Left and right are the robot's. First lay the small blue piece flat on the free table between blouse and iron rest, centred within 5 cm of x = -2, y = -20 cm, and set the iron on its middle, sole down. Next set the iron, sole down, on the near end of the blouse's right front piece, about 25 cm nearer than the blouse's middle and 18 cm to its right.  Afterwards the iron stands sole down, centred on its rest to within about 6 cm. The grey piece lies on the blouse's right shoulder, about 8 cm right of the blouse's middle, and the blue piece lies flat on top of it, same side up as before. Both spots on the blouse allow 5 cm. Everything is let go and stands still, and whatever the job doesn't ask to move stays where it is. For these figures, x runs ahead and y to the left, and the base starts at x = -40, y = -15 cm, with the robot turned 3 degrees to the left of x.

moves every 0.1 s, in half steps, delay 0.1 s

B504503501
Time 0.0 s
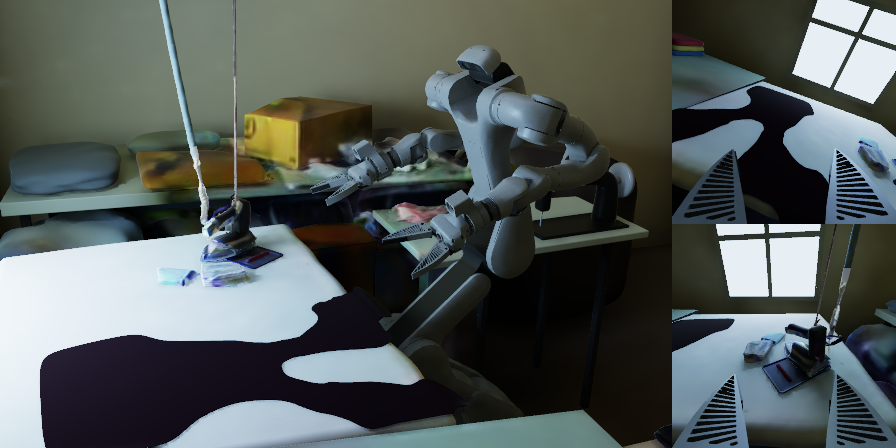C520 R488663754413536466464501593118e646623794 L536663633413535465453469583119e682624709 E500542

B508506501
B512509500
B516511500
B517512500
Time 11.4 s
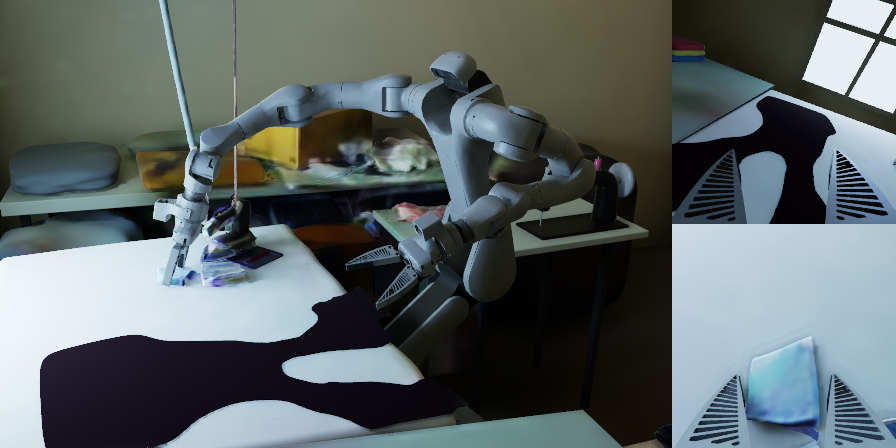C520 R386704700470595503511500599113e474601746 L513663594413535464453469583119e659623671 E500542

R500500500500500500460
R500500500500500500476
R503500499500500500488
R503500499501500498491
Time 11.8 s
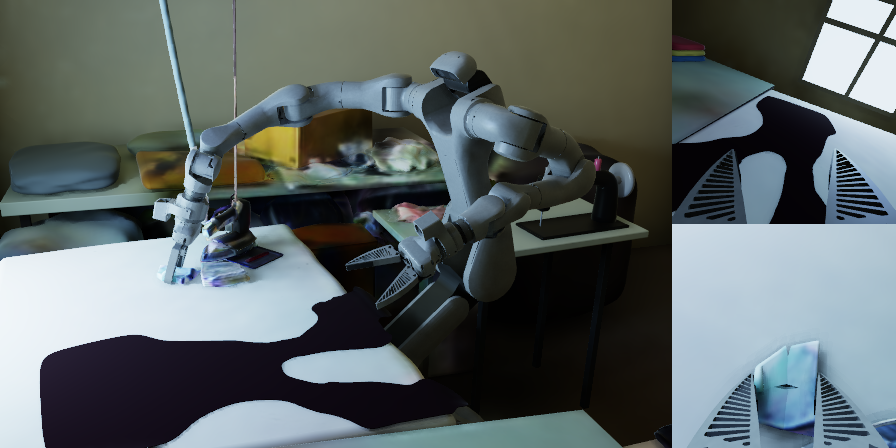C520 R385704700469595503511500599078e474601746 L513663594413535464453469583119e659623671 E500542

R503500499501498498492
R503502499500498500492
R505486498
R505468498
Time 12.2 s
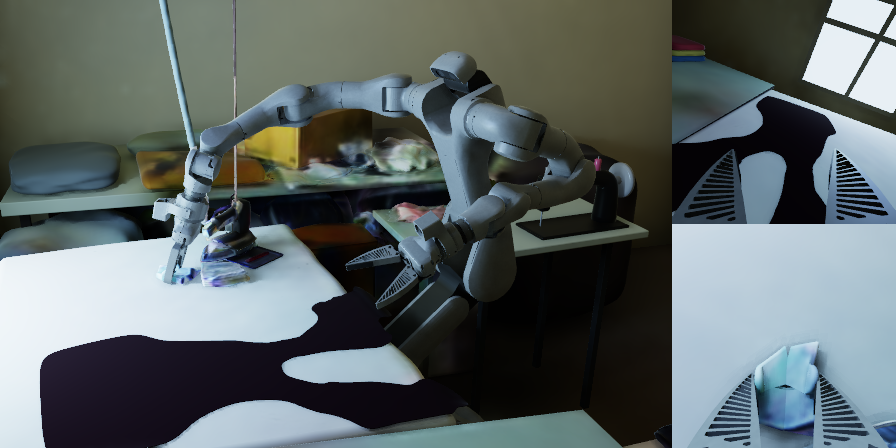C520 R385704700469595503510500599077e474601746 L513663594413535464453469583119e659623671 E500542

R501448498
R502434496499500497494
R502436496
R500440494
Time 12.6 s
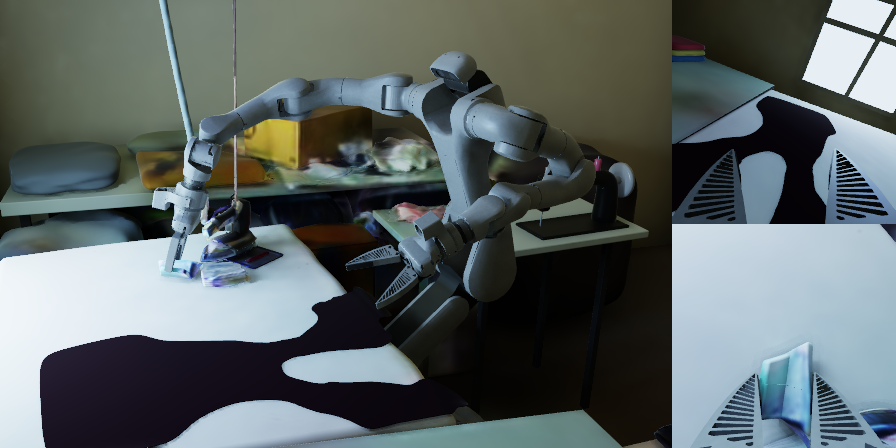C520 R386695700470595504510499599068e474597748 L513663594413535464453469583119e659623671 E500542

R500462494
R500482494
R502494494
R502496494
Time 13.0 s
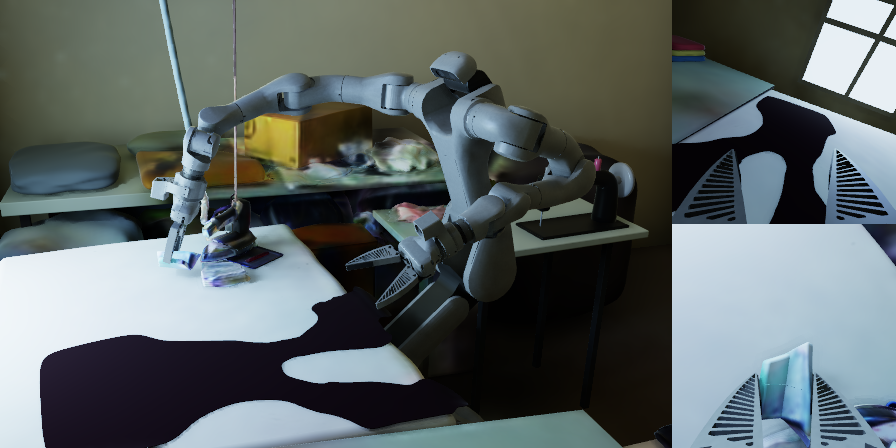C520 R386689700470595504510499599068e473594749 L513663594413535464453469583119e659623671 E500542

R502496494
R502496494
R502496496
hold
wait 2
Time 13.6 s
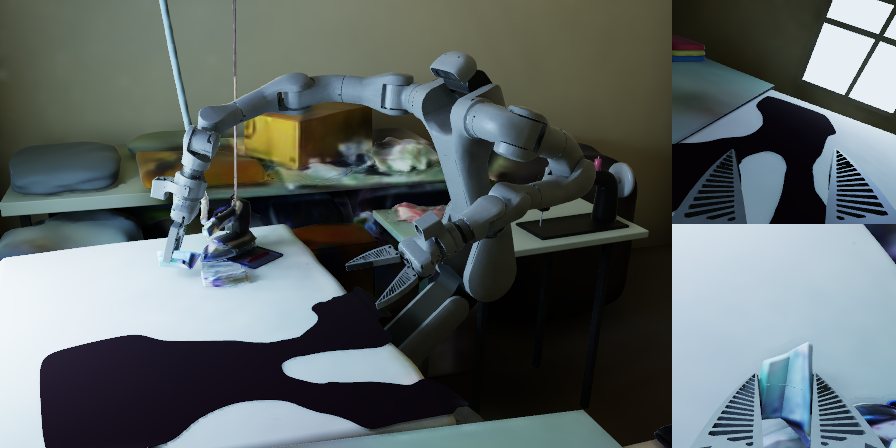C520 R386689700470595503510500599068e473593750 L513663594413535464453469583119e659623671 E500542

hold
R513480499500496500500
R528462496500490500500
R552450494499480502500
R574448494499474502500
R598468499499466502500e530454590
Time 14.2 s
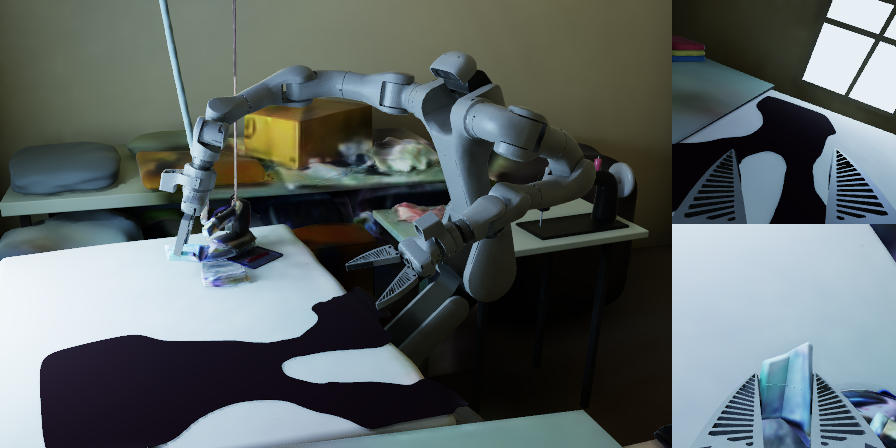C520 R395682698470596500499500600068e475589758 L513663594413535464453469583119e659623671 E500542

R615488500499462502500e537464589
R622488488497458503500
R626496487497458501500
R634508490500458500500
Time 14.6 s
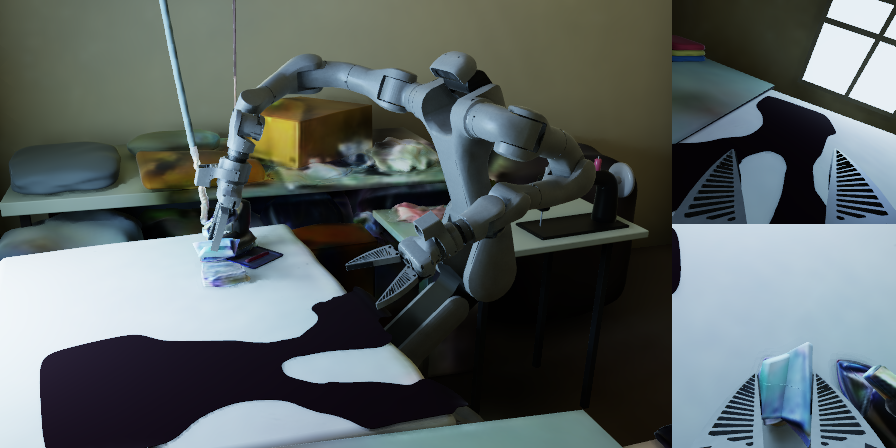C520 R419679696471595491471500596068e482584775 L513663594413535464453469583119e659623671 E500542

R634508490500456500500
R636508491500456500500
R636508491500458500500
R632510490498458499500e535502536
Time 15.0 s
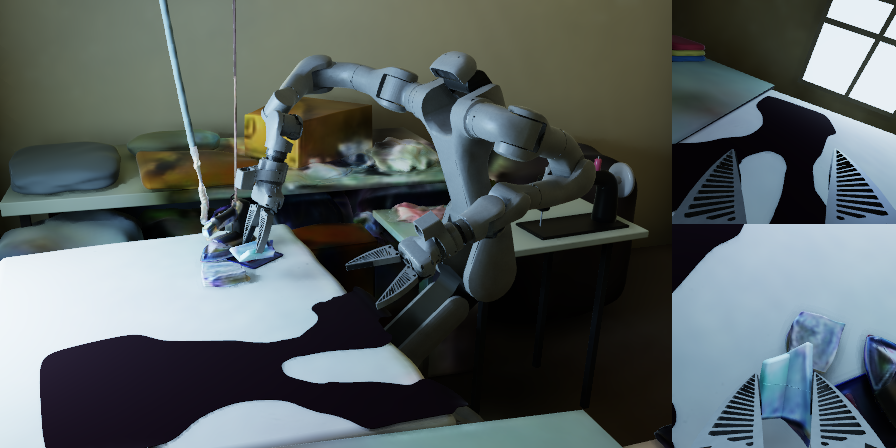C520 R443680694474595484446500584068e489585784 L513663594413535464453469583119e659623671 E500542

R628510490498458499500e531502530
R590504487498466504500
R566514493499474502500
R545534497500486500500
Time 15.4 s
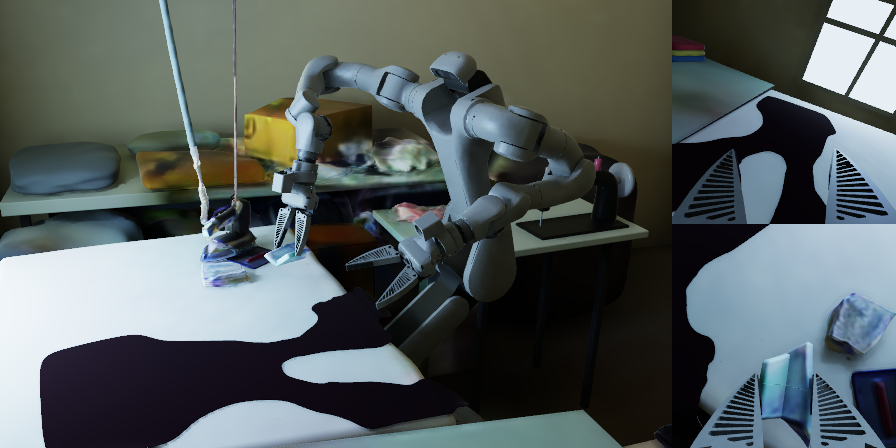C520 R469682692480595476423500564068e495587790 L513663594413535464453469583119e659623671 E500542

R534552501
R520556499
R511556500e494502493
R504546500e492496492
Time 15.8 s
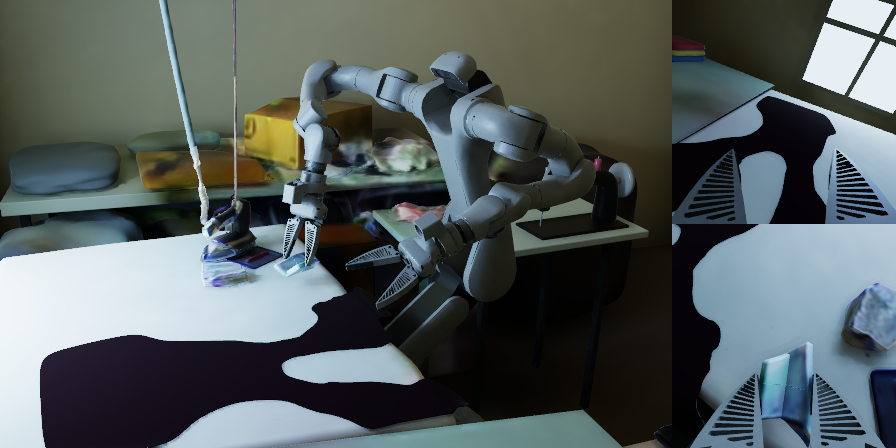C520 R475692692481595476421500561068e496590791 L513663594413535464453469583119e659623671 E500542

R492526494
R494514498
R502510501
R500506500
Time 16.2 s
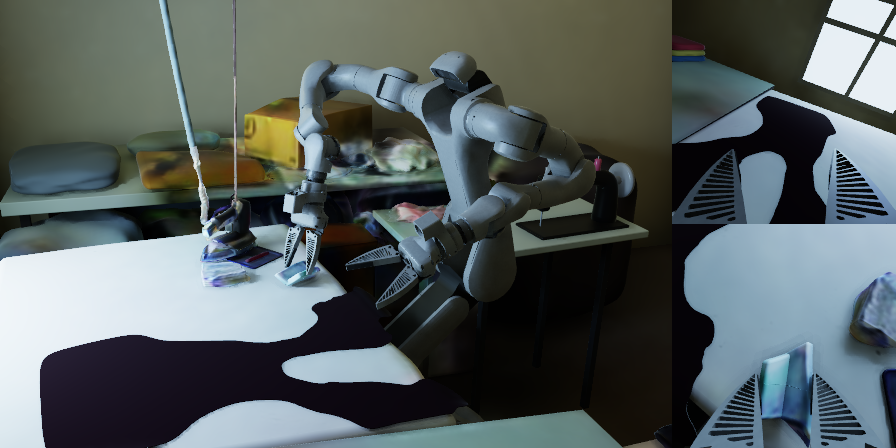C520 R474696692481595476421500561068e495590790 L513663594413535464453469583119e659623671 E500542

R500504500
hold
hold
hold
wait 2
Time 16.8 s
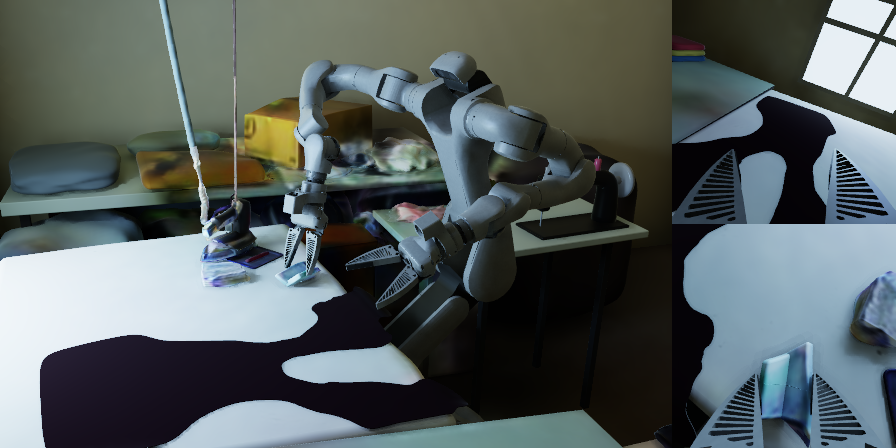C520 R474697692481595476421500561068e495590790 L513663594413535464453469583119e659623671 E500542

hold
R500500500500500500540
R500498500500500500540
R500498500500500500526
R500498500500500500508
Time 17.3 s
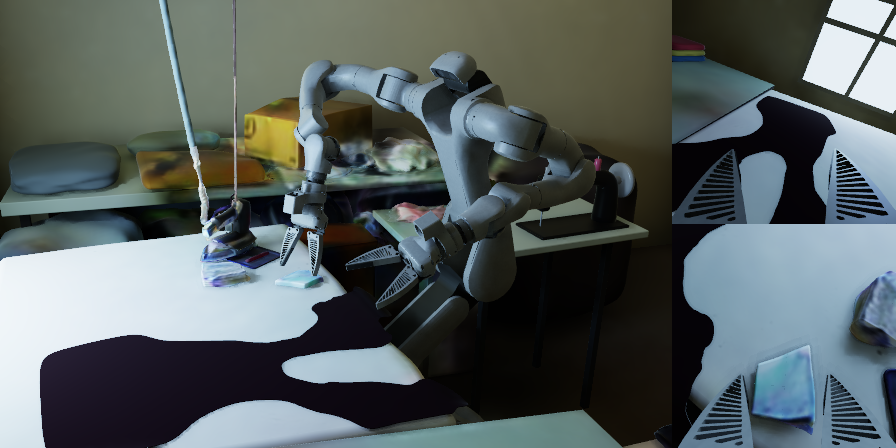C520 R474697692481595476421500561106e494589790 L513663594413535464453469583119e659623671 E500542

R493474501504500495500e483464484
R484450502508500490500e470442473
R446422515507496499500
R432418535504492500500
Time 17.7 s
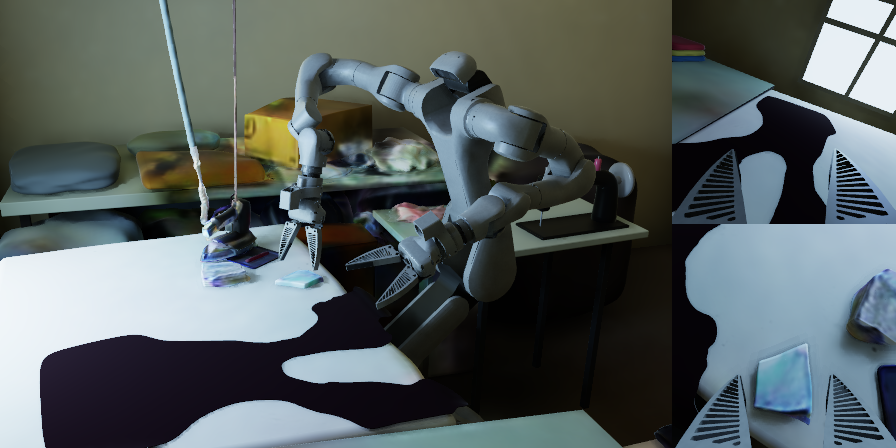C520 R473691693486597479421501561110e492584788 L513663594413535464453469583119e659623671 E500542

R421414554504490500500
R412412565504492500500
R407420572504492500500
R410428577503492499500
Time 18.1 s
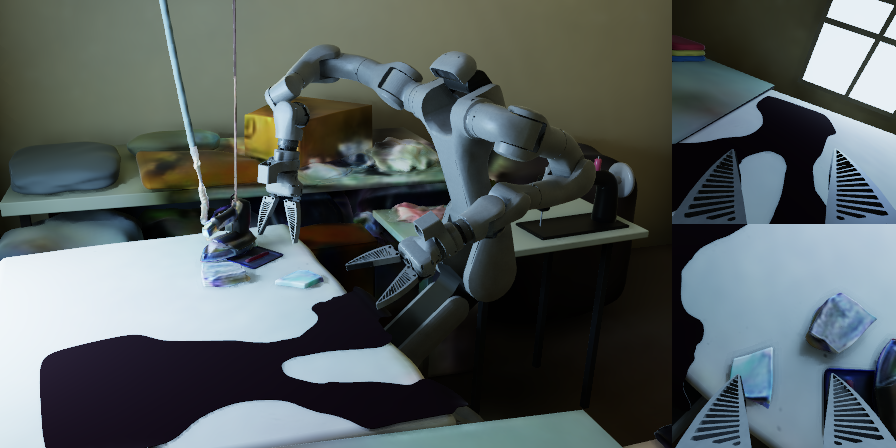C520 R457675704488597481417501555110e494578789 L513663594413535464453469583119e659623671 E500542

R425448577503492497500
R440464572503494497500
R453480567503494497500e508492508
R457486562503494497500e511488509
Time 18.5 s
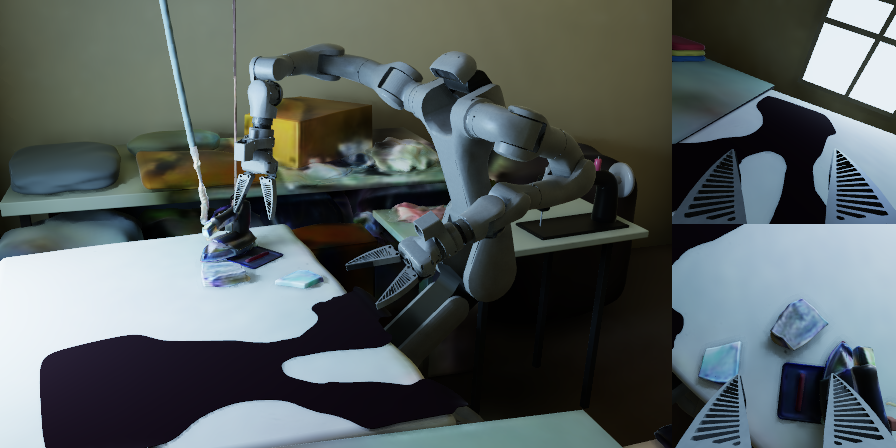C520 R442666719490598483413500550110e495577790 L513663594413535464453469583119e659623671 E500542

R443474559500492500500
R439480564500490500500
R437488574500490500500
R429488579500490500500
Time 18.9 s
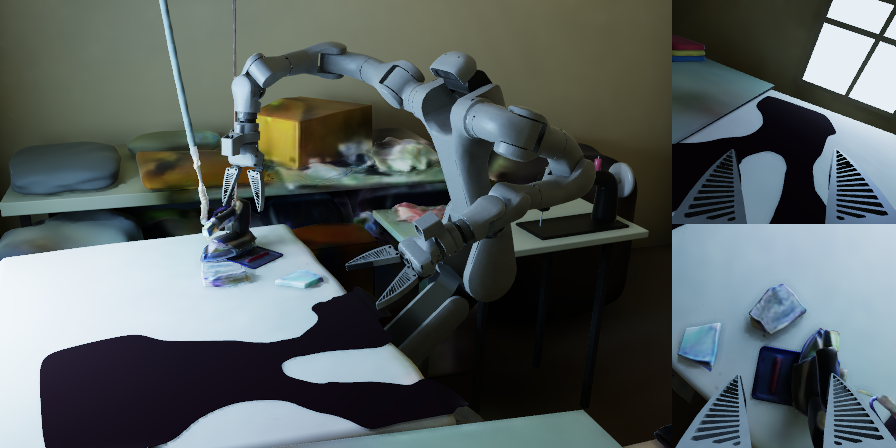C520 R431665734493599485410501544110e497576792 L513663594413535464453469583119e659623671 E500542

R439488564499492502500
R451490551499494502500
R474492526e499482497
R489494506e499484497
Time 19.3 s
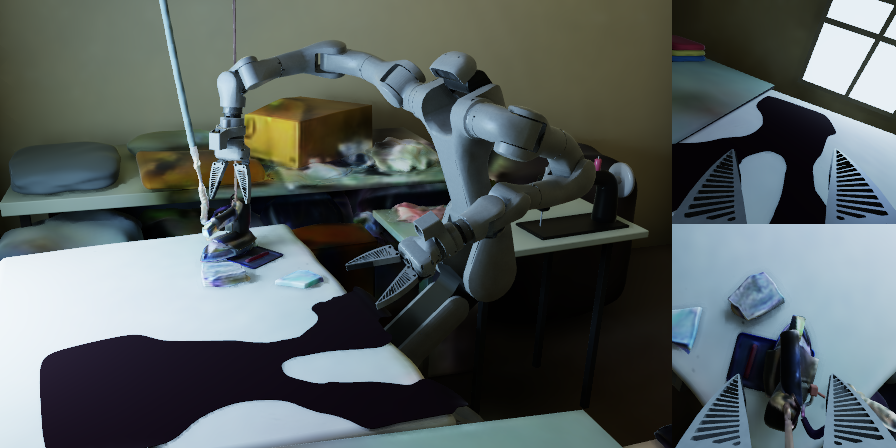C520 R422664746495599485408501540110e498575792 L513663594413535464453469583119e659623671 E500542

R490488492
R496494494
R498496495
R498494495
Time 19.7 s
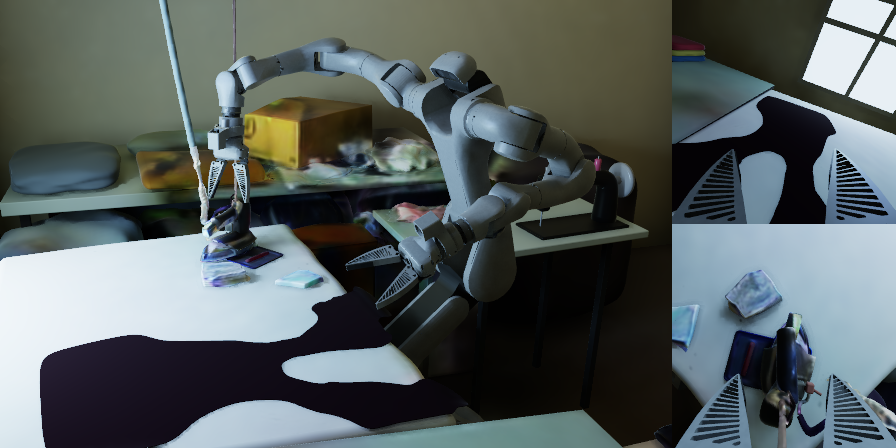C520 R421664747495599485408501539110e498574792 L513663594413535464453469583119e659623671 E500542

R498496495
R499498497
hold
hold
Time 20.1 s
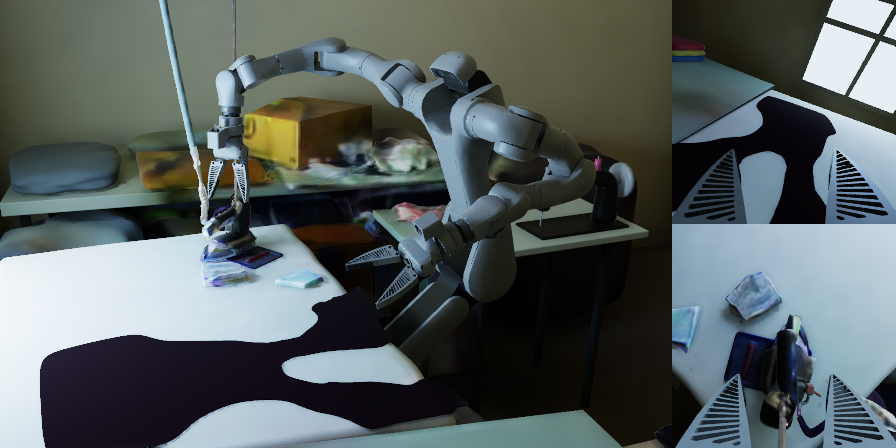C520 R420663746494599484408501539110e498573792 L513663594413535464453469583119e659623671 E500542

hold
R498518499500500500460
R494536498499502502460
R498556499500502500471
R503568499
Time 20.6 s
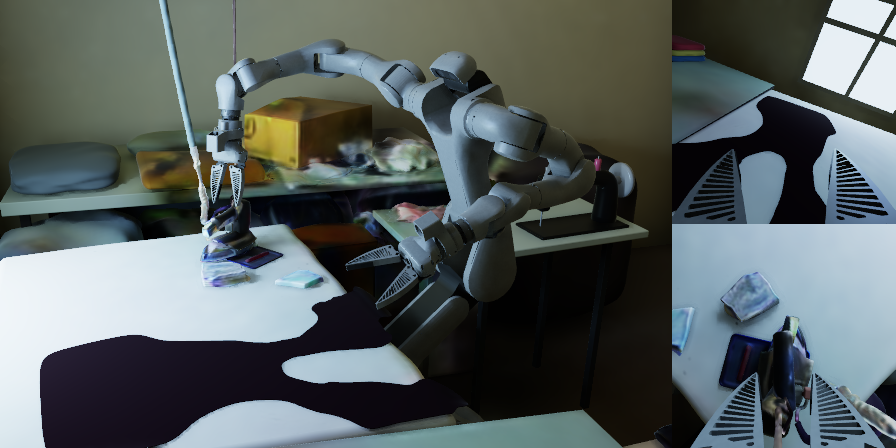C520 R419667746492598484408500540065e498575792 L513663594413535464453469583119e659623671 E500542

R506566500
R507558503
R506546502
R504540502
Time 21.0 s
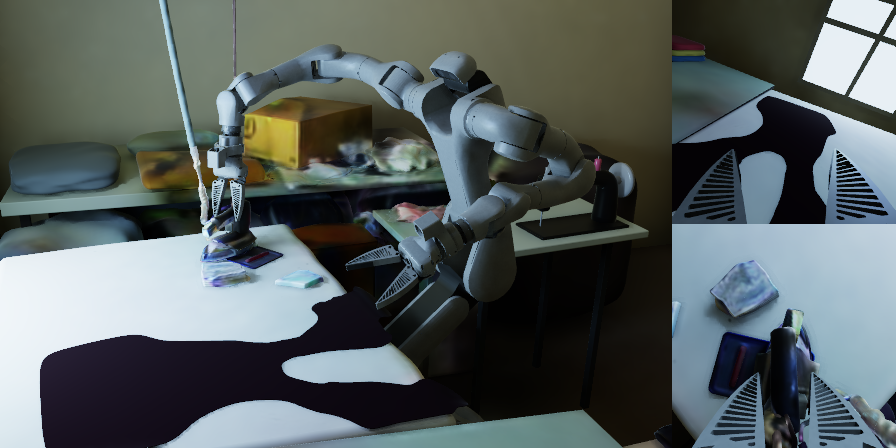C520 R419678746493598484408500540062e497579792 L513663594413535464453469583119e659623671 E500542

R504524502
R504510502e499492497
Re498490499
R496496500
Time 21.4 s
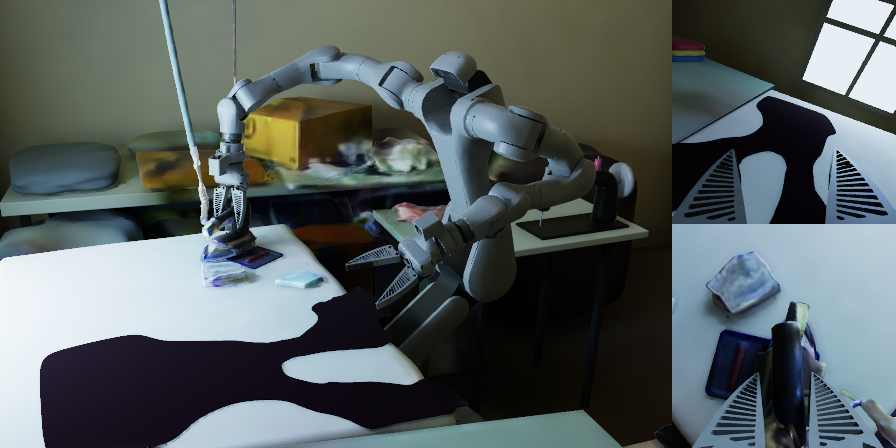C520 R420683746494599484408501540062e497579792 L513663594413535464453469583119e659623671 E500542

hold
hold
hold
hold
R501500503500500500460
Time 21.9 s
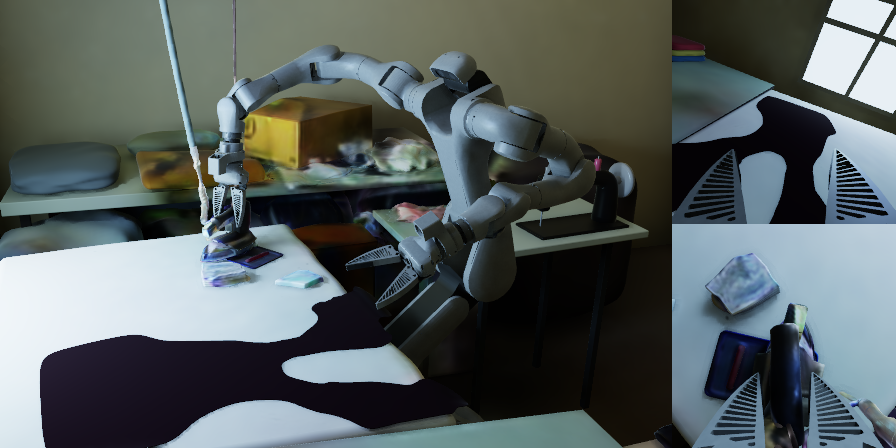C520 R419682746493599484408500540062e497579791 L513663594413535464453469583119e659623671 E500542

R501500503500500500460
R502500501500500500460
R501502503502500501460
R502502501502500501460
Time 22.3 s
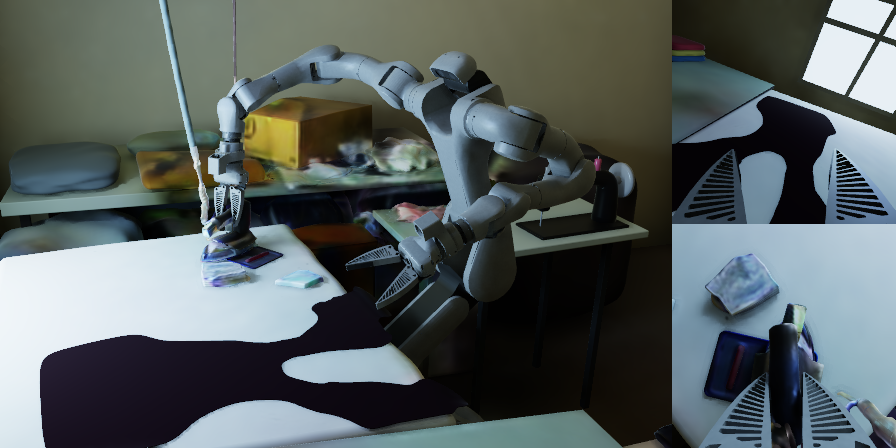C520 R419682746493598484408500540041e497579792 L513663594413535464453469583119e659623671 E500542

R502500501500500500460
R501486503
R502470501
R504454491
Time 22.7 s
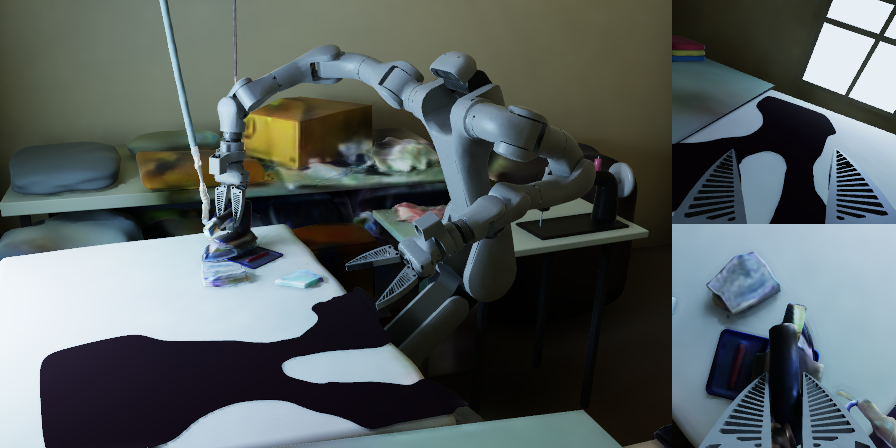C520 R421682746494599484408501540041e497578792 L513663594413535464453469583119e659623671 E500542

R506444481
R525454467499496502490
R538466455499494502490
R555480440499492502490
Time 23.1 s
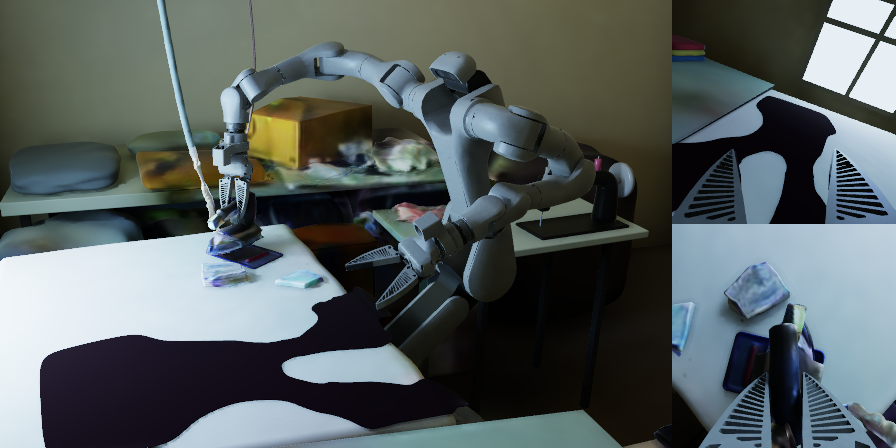C520 R425674742495599485408501539041e498576793 L513663594413535464453469583119e659623671 E500542

R568488431499492502490e507488505
R576490421499492502490e504486502
R575488423500490504490
R575490423500490504490
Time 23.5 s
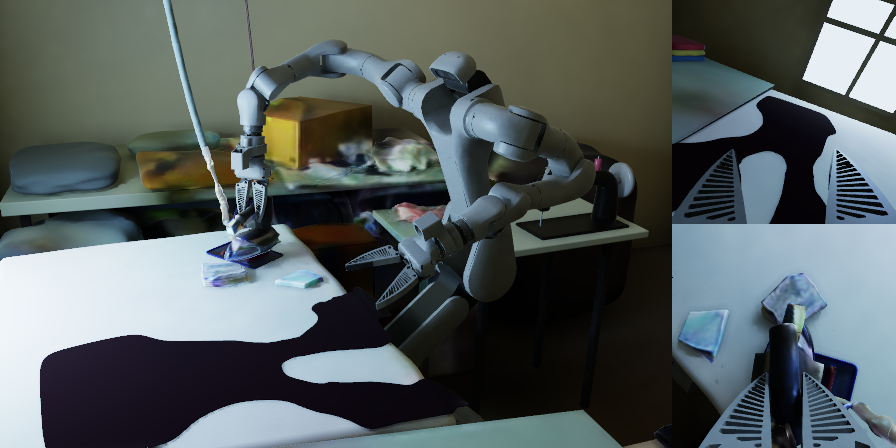C520 R439674730496599484406502535041e499575794 L513663594413535464453469583119e659623671 E500542

R583496424500492500490
R587502426501490498490
R584502429502490501490e478464476
R579500429501490503490e476454469
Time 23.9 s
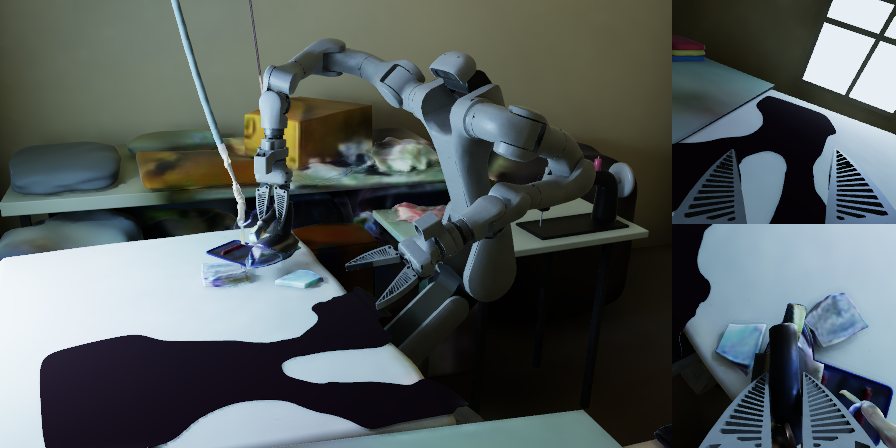C520 R458673713496599484404501529041e496573790 L513663594413535464453469583119e659623671 E500542

R570494425500490504490
R554496432498490504490
R554502442499490502490
R542508457499494502490
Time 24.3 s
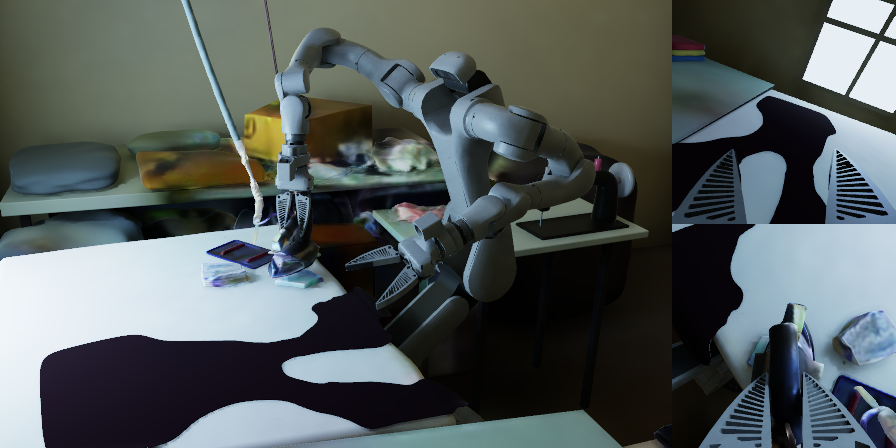C520 R471673701497599484403501524041e492566785 L513663594413535464453469583119e659623671 E500542

R530514465
R512522481
R505528489
R502526496
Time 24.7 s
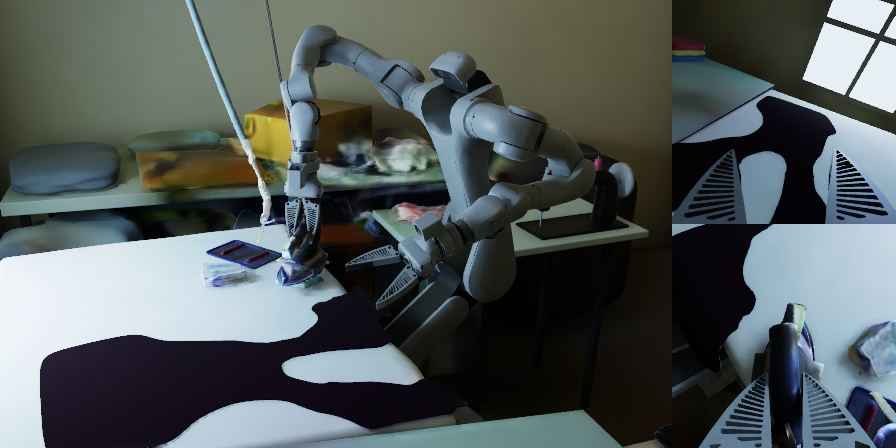C520 R478677695497599484402500522041e488564780 L513663594413535464453469583119e659623671 E500542

R498522495
R498516495
R498512495
R498504495
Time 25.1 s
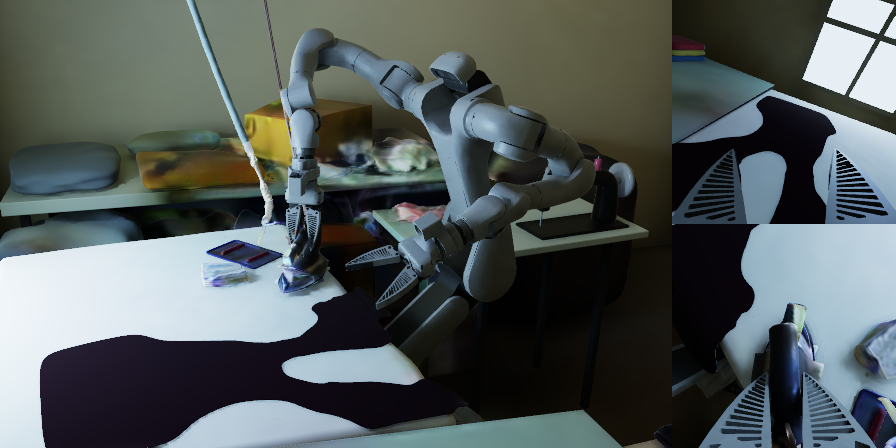C520 R478682695497599484402500522041e487566779 L513663594413535464453469583119e659623671 E500542

R498502495
R497500497
R497500497
R497500497
R497500497
R497500497
R497500497
R497500497499500502522
R497500497500500500522
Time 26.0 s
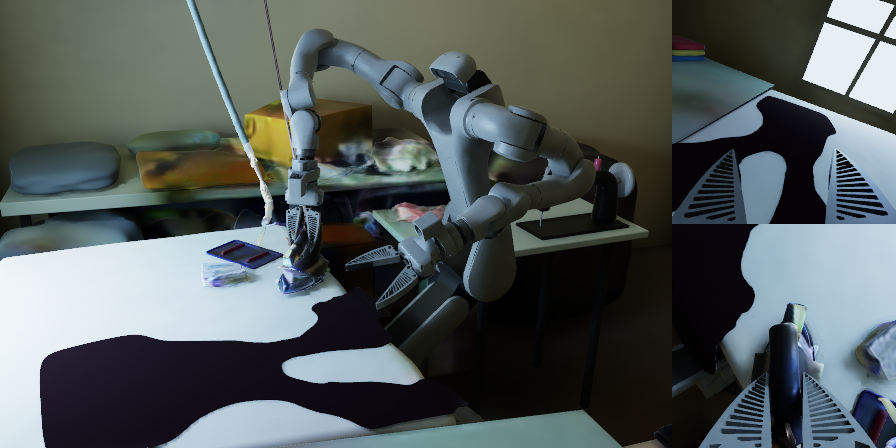C520 R478682695497599484402500522041e487566779 L513663594413535464453469583119e659623671 E500542

R499500497500500500521
R500500500500500500506
hold
hold
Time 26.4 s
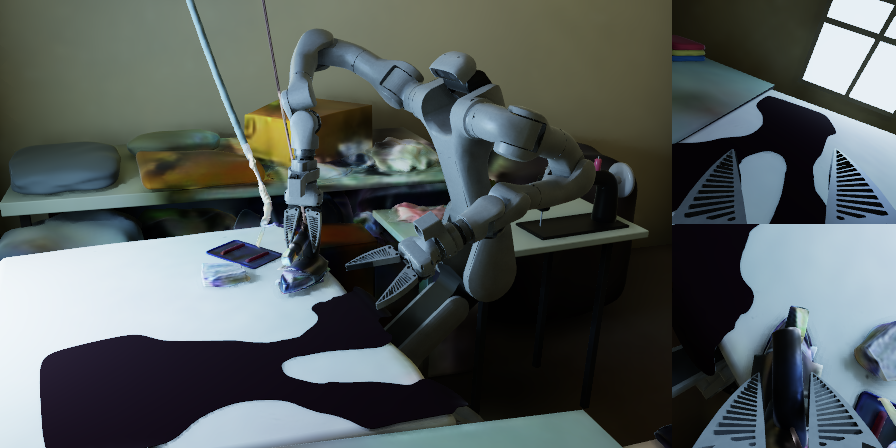C520 R477682694496599484402500522061e487566779 L513663594413535464453469583119e659623671 E500542

hold
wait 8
R500498500500500500460
R500498500500500500460
R504500502500500500460
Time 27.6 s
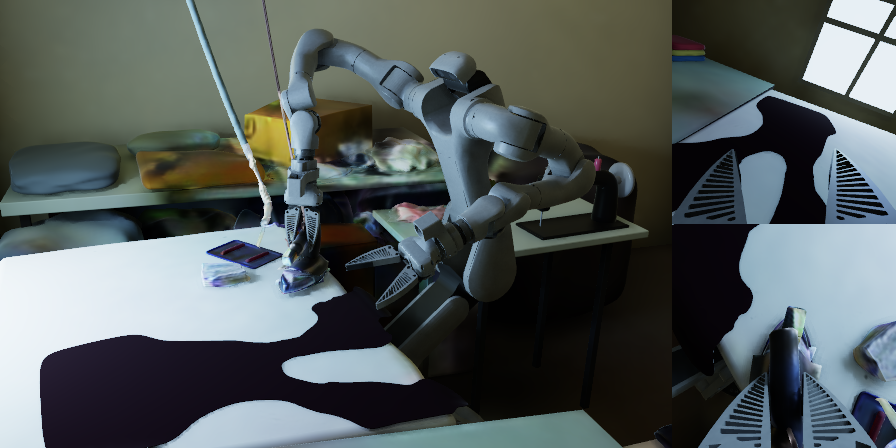C520 R477682694496599484402500522041e487566779 L513663594413535464453469583119e659623671 E500542

R504500500500500500461
R504500500500500500461
R502500501501500498461
R503484499
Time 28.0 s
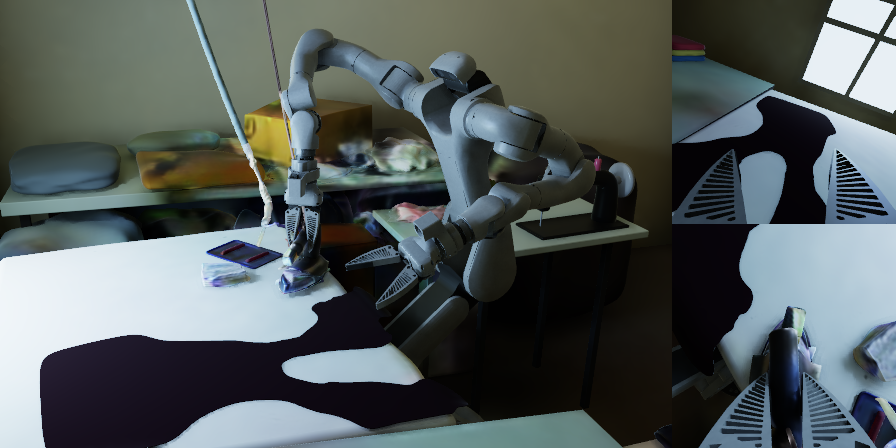C520 R477682694496599484402499522040e487566779 L513663594413535464453469583119e659623671 E500542

R503468499
R503456488
R500448474
R506456455498494504490
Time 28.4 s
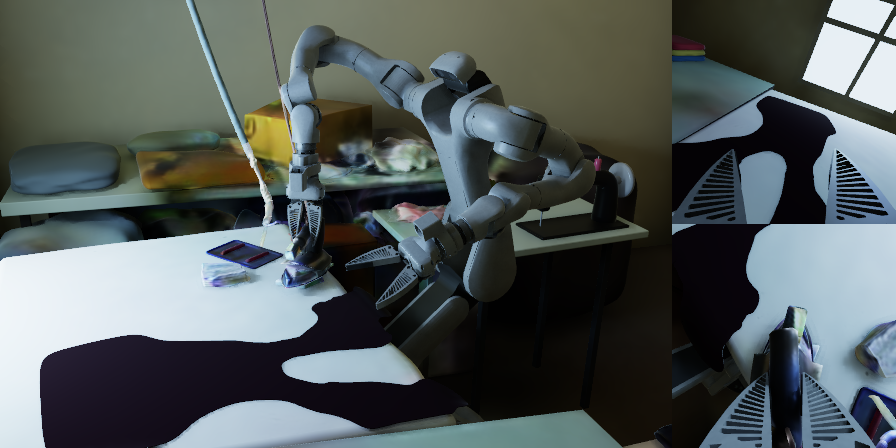C520 R480677694498599485402502522040e487562777 L513663594413535464453469583119e659623671 E500542

R509468441498488504490
R522484420497484503490
R532498407497484501490
R540502398500484500490
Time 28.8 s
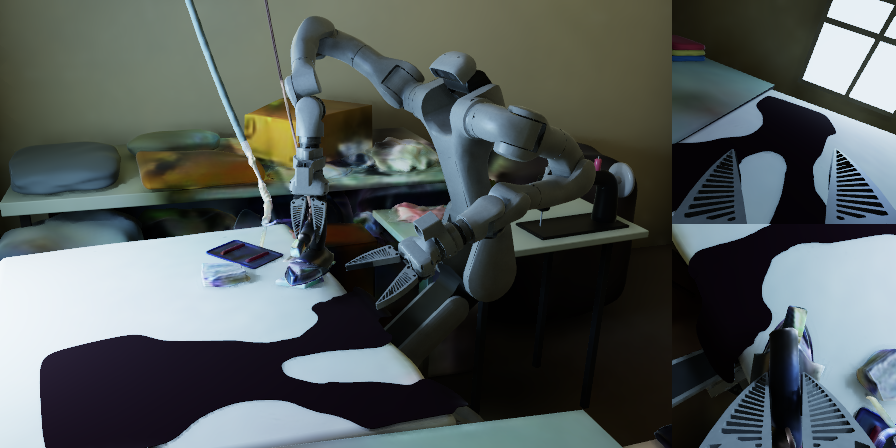C520 R483671681498599484401500513040e483556766 L513663594413535464453469583119e659623671 E500542

R540504393500484500490e467500387
R537504394499484502490e474512394
R539510406500484500490
R535514426500484500490
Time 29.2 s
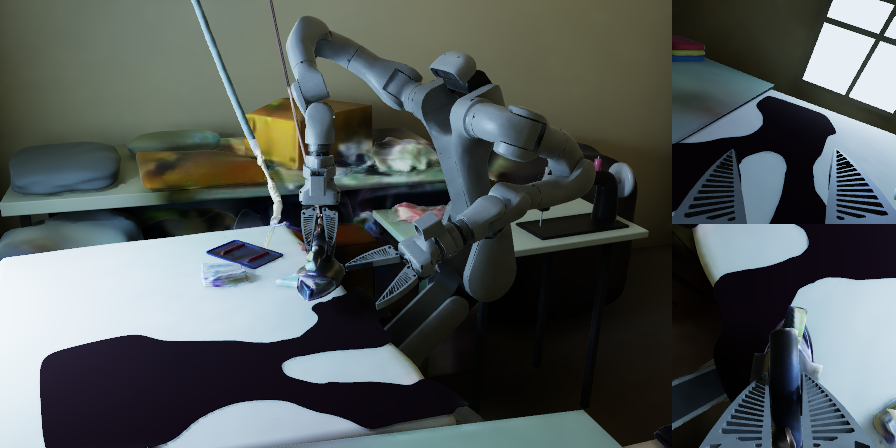C520 R491672661500599483400500502040e478555746 L513663594413535464453469583119e659623671 E500542

R528514432500488500490
R517522453500494500490
R509524467
R504530484
